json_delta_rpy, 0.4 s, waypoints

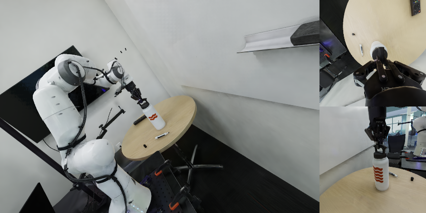R 326 536 273, 0 0 -100, 56 83 0, 17. Camera 269 -598 598, 12 92 -37, 77 -32 -55

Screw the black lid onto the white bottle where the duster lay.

{"arm": {"position": {"x": 19.5, "y": -13.7, "z": 45.3}, "rotation": {"roll": -0.1, "pitch": 0.1, "yaw": 0.1}, "grip": 0.00}}
